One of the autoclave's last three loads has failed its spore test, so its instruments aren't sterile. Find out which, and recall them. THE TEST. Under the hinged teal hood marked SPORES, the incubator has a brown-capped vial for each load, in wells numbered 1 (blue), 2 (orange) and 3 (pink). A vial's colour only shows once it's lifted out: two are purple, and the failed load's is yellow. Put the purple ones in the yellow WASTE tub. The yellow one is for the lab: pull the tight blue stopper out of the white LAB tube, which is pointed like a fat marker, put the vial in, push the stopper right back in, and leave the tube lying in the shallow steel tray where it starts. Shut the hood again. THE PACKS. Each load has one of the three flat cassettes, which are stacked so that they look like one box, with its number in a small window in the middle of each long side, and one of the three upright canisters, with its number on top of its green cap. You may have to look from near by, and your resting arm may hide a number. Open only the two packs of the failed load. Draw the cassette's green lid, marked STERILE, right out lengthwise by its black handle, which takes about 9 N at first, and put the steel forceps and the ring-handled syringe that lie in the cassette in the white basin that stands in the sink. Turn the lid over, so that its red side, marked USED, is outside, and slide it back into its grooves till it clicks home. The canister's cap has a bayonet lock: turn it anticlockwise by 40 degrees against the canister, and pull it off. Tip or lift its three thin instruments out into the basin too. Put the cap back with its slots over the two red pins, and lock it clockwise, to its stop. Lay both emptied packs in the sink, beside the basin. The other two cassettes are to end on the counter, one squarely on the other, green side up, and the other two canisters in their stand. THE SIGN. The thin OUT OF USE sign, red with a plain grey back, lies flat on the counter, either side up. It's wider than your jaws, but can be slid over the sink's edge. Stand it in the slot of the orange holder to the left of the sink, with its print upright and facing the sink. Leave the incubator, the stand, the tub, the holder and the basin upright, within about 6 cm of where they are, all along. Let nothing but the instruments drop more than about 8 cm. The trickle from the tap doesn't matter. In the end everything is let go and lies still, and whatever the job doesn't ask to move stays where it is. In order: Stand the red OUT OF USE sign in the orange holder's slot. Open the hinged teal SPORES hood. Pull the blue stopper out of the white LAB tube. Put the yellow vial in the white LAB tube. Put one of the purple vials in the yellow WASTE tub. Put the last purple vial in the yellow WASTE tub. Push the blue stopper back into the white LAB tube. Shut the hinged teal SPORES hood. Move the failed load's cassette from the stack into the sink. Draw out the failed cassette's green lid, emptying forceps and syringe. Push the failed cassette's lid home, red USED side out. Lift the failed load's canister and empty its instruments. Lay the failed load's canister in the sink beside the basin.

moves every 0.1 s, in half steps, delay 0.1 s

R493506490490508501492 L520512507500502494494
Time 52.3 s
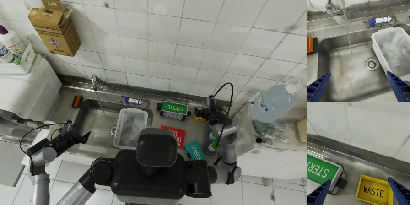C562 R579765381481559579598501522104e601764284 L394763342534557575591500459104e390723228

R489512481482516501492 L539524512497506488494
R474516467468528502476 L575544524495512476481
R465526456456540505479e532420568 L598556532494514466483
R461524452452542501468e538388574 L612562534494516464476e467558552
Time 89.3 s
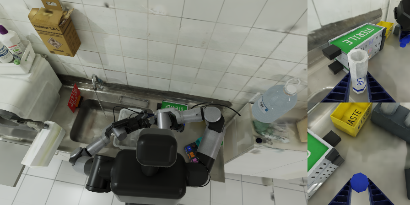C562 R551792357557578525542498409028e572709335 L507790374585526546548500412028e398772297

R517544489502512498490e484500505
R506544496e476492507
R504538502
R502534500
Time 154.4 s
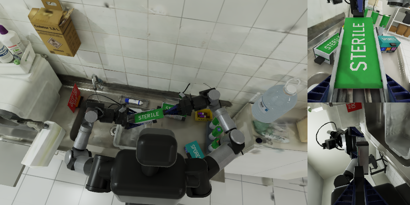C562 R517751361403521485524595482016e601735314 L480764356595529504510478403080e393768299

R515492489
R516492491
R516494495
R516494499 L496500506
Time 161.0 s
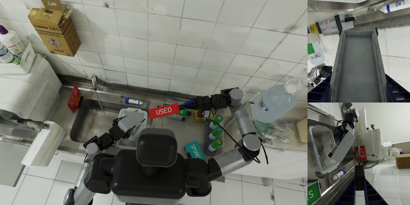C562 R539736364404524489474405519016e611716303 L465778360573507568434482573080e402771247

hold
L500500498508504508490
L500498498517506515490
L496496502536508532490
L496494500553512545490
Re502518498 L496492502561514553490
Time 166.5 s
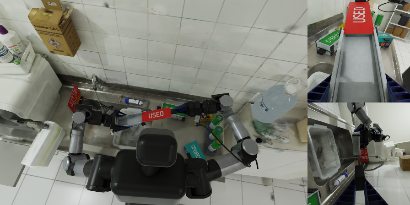C562 R527746362403523490475405519016e612728300 L463765352597525502507478403080e392769292

R494500498
hold
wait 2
R494502498 L504498500
R488502499 L506498502
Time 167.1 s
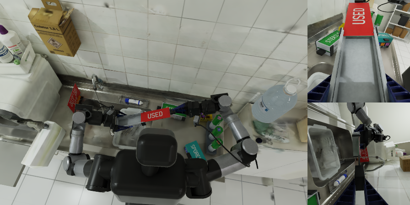C562 R526746362403523490475405519016e611728301 L464764352597525501507478403080e392769292

R484504497 L510498501
R484504497 L512498501
R474506495 L518496503
R462508494 L522494505
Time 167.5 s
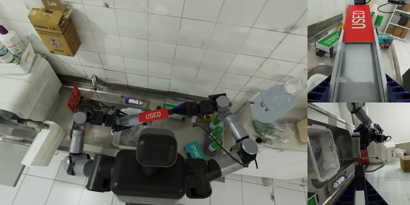C562 R523746361403523490475405519016e611728301 L466764352597525502507478403080e392769293

R457508492500498498490 L528492502
R459508492 L532492502
R466506494 L534492504
R470506494 L532492504
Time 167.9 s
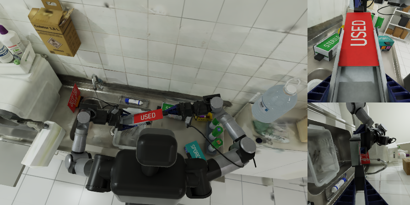C562 R515748360404524490474405519016e610730303 L472762353597525502507478403080e394770295

R474506495 L532492504
R474506495 L532492504
R476508495498496500490 L532492504
R480508493498494502490 L530492502
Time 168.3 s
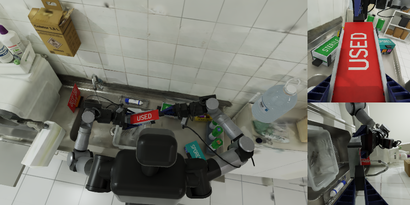C562 R509749360404524489474405519016e609731304 L478761354597525502507478403080e396770298

R484508493 L524494503
R484508493498496502490 L520492503
R483506489498496504490 L518488501
R485502487498494504490 L516486497
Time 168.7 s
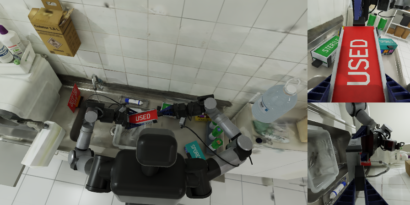C562 R508751360404524489474405519016e608732306 L481762355596527502509477403080e396770300

R489500489 L514486499
R489500487 L512486497
R487500487 L512486495
R487500487 L512486497
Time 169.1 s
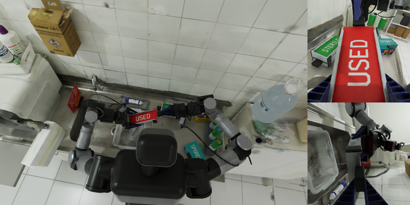C562 R507751360403523488475405520016e608733306 L481762355596527502509477403080e397770300

R487500487 L512486497
R489500487 L512486495
R487500477 L512486495
R484498469 L512486497
R484498469 L512486497
R484498473498494502490 L514486497
R484500493498494500490 L518484503
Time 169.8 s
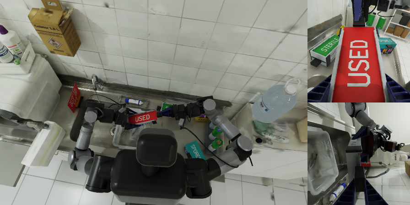C562 R507752359403523489475405520016e608733305 L480762354596528501508477403080e396770299

R478502507498492502490 L516484503
R478504503498494502490 L514486499
R486504501 L506492500
R483502481 L508492496
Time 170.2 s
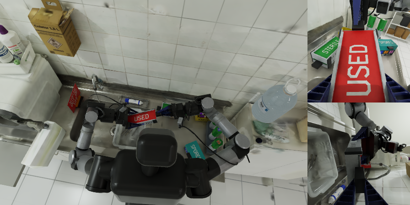C562 R505752360404523487475405520016e606734308 L482761355596527503509478403080e397770300

R484498463 L508490494
R486498463 L510490493
R484498471498492502490 L510490497
R481500489498492502490 L510490499
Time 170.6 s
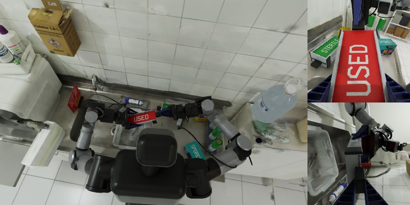C562 R504752359403524490475405520016e608733306 L481761354596527502508477403080e397770300

R478502501498492502490 L510490499
R482504501498494502490 L510490499
R468508500496492504490e480514527 L504492500
R472504494496494502490 L508490496
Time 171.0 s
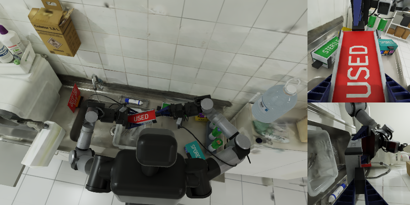C562 R504752360404524488474405519016e607734307 L481761355596527503509478403080e397771300

R465504482496496502490e491504511 L512488493
R466502474e498500502 L512488493
R468502470 L512490495
R460502466e500502500 L516490497
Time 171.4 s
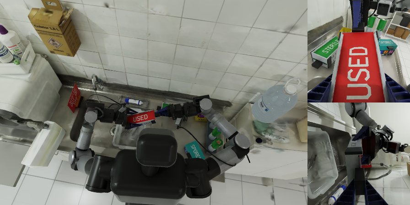C562 R501753360404524488474405520016e606734308 L481761355596527502509478403080e397771300

R472498466500494504490 L516488495
R456502466498494504490 L510490495
R464502474496492504490 L508492496
R455504477496492504490e485506519 L510492495
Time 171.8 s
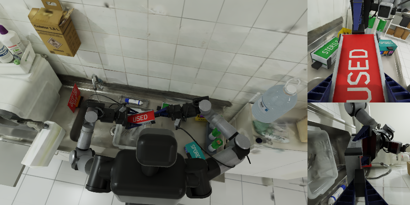C562 R500753359403524489474405520016e606734307 L481761355596526502508478403080e397771300

R467502482498492502490e489502515 L510492495e496496500
R457502478498492504490e485504519 L514492497
R469500480498494502490 L512492493
R481496483 L510490493
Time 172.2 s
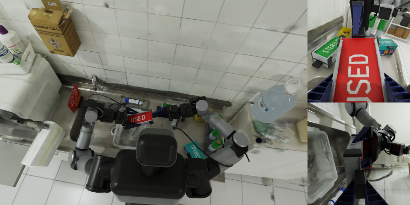C562 R497755359404524489474405520016e605735309 L481761355596527503509478403080e397770300

R483494481498494502490 L510490493
R500500500500500500490 L512490493
R500500500 L510492493
R500498498 L510492493
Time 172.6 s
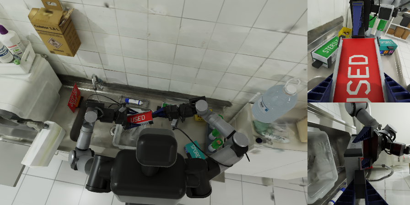C562 R497754359404524488474406520016e605734309 L481761355596526503509478403080e397770300

R500500498 L508492494
R502500498 L508492496
R504498498 L508492496
R504498498 L508494496
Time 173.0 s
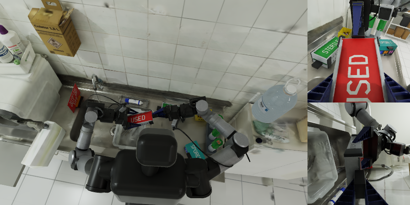C562 R497754359404524489474405520016e605734309 L481761355596526502508478403080e397770300

L506494496
L504494496
L504496496
L504496496
L504494496
L504496496
L504496496
L504496496
L504496496
R504500498 L504496496
R508498496 L504496496
R506500498498500500519 L504496498
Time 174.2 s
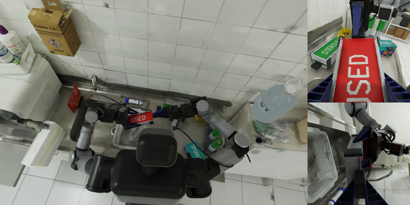C562 R498754358404524488474405520016e606734309 L482760354597526502508478403080e397771300

R504500500498500500519
R502502502500500500514
hold
hold
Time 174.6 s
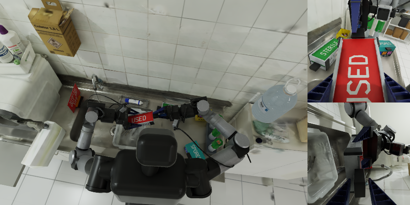C562 R498754358404524488474405520033e606734308 L482760354597525501507478403080e397771300

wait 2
R524496503
R546490505
R588488505511490489500
R616492495523478479500
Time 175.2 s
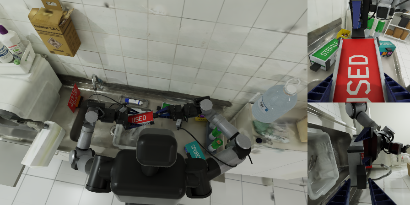C562 R505753357404525486472406518033e607732307 L482760354597525501507478403080e397771300

R630500489538464464507
R629512477547452453507
R629510475551448451508 L480512505498492504490
R629512475551448449505 L461524512496484508490
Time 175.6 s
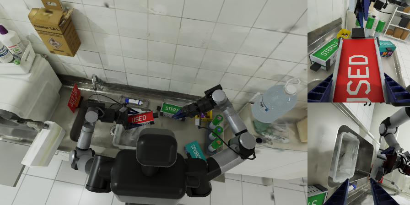C562 R532755352423557470447418479041e608722307 L482760354597526502508478403080e397770299

R629512475551448451506e511430475 L427544522493474514490
R627512471551446451500e519430453 L404558532491466521490
R624514469549442453500 L392564536491460523490
R616510469548436459500 L392564534491460523490
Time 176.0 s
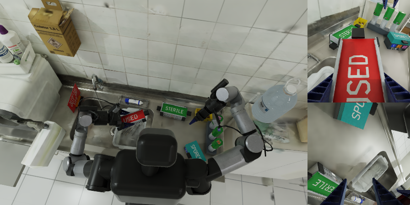C562 R560759347462589476443457430047e610709302 L466770360591537520531475408080e391769290

R605504474540428470500 L392566532489460523490
R593500477533422476500 L390564532489460521490
R579496483523418487500 L390566530489460521490
R567490488516414493500 L389570528489460523490
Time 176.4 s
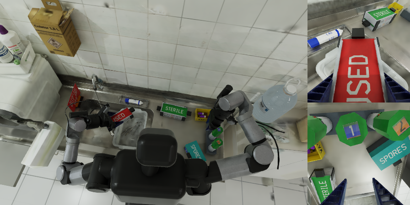C562 R581760342491599491488490401047e614702290 L443784368574553542560477424080e387766279

R562490492512416493510 L393572522489460523490
R560488493512420495510 L395576520489460523490
R548490493508434496509 L397578516487460521490e493488474
R540492498508448496505 L399580512487460521490e495490480
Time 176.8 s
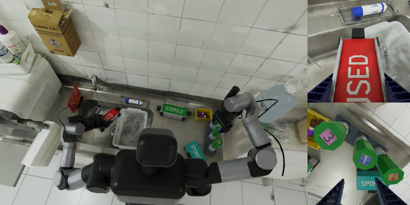C562 R593758340499600497549498413057e614699285 L420799373549567556583483447080e386765272

R528494498506464498500 L396582508487462523490
R520494499504478498500 L400582506487466521490
R510496499502490500500 L406574503489472517490
R504498500 L412566505491476515490
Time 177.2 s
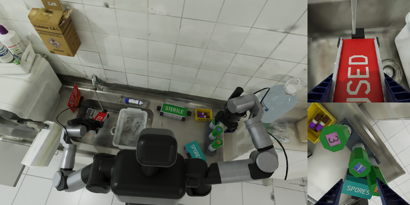C562 R599757339501600500569499428061e614698282 L398816375522578559596494473080e386764271

L436554502493484510490
L462544498494490506490
L480536495496496504490
L490534493
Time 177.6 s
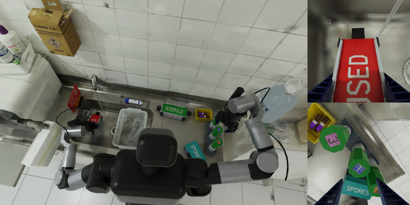C562 R599757339501600500569500428061e614698282 L386827375510582557599500483080e387766272

L494536492498500500490
L493538490
L496534492498500500490
L499540488494500500490
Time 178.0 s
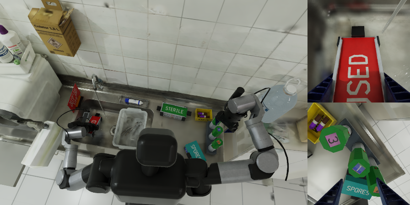C562 R599757339501600500569500428061e614698282 L385833374509582556599500483080e388768272

L499534490
L502528492
L500518494496500500515
L502512494496500500515
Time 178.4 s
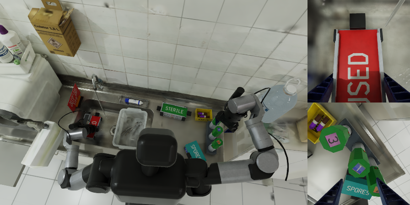C562 R599757339501600500569500428061e614698282 L385839373509583555599500484081e390769273

L500502498500500500512
hold
hold
hold
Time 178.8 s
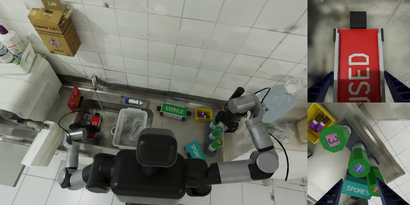C562 R599757339501600500569500428061e614698282 L384840373509583554599500484093e389769273

hold
R500518500500498500500 L500480500
R500538500500496500500 L500460500
R502548496 L500428502
R502548496498498498500 L504412502502502502500
R502548496 L516392505508510502500
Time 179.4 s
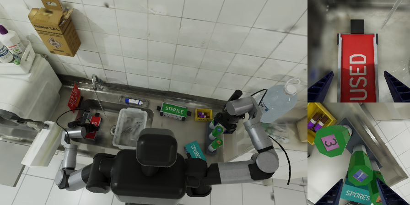C562 R599764340500600501570500429061e614698281 L385830372510584554599499484093e387766272

R502548498 L526382505510516497500
R504538498 L524390505510516499493
R502530496 L518404505508514502493
R500518498500498500469 L514438501506510500494
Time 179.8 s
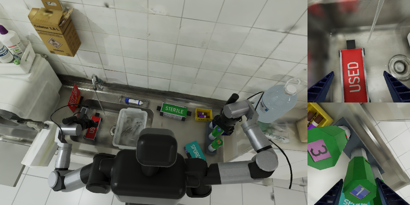C562 R599772340501600500571500429061e615698280 L390807373516580558597499474090e382759270

R502508498500500500470 L506460504504506500500
R502502500500500500482 L504484498
R502502500500500500485 L500492502
R502502500500500500485
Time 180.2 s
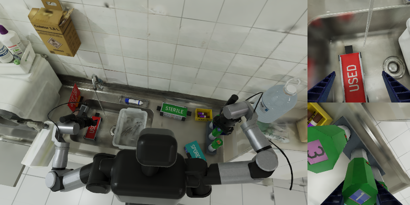C562 R599774340500600501571500430046e615698280 L392800373519579559595500470086e380756270

R502502500500500500485
R500502498
hold
hold
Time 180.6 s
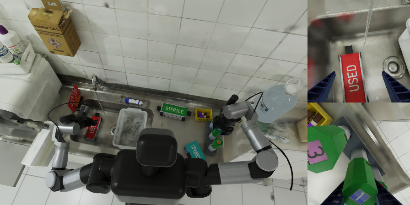C562 R599774340500600501571500430046e615698280 L392800374519579559595500470086e380756271

hold
R500480500
R500460500
R498430504
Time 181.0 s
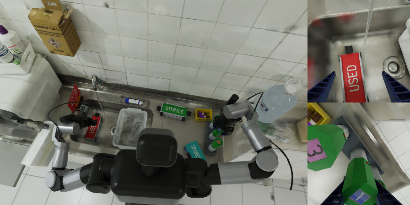C562 R599772339501600500571499430046e615698280 L392800374519579559595500470086e380756271

R498412504
R463434514502490508490
R425466524505480516490
R393492526503472524490
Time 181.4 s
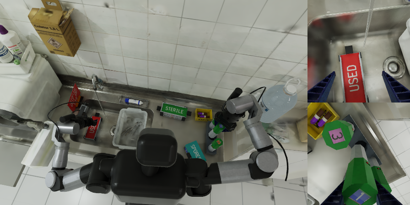C562 R594759340497600500574502433046e614699283 L392800374519579559595500470086e380756271

R379502527503466526490
R373508529503466526490 L526492493502510498500
R375508527505470526490 L551486487504518496500
R375512525503478520490e479520561 L571478482506526496494
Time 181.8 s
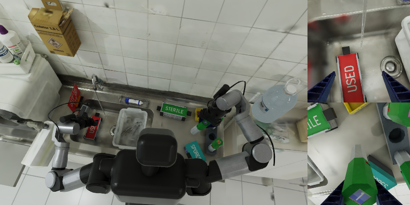C562 R570760346479598500585518451046e613705295 L395799373522578559594499466086e380756270

R375514523499484514490e470518570 L583474477506532496495
R375518517496492508490 L601470472508540494493
R377520517496500504490 L614466469508544494495
R377518515496502502490 L618464469508544492493
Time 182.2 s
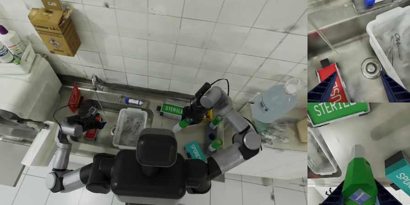C562 R544764351470595496586526457046e606710309 L414793368540574554582497443080e381757270

R375514515494502504490 L620462469510546491495
R375508515494504508490 L618464469510546493493
R375504515493508510490 L618464467508548494495e494492542
R375502513493508512490 L618464467508546494494e495490552
